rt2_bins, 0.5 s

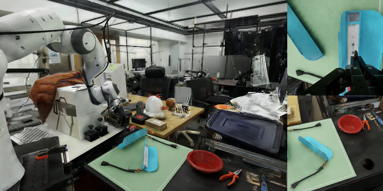R 578 290 98, 16 -46 -87, -19 85 -49, 6. Camera 146 -540 552, 55 80 -23, 82 -57 -2

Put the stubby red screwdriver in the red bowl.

0 145 90 140 138 125 126 255
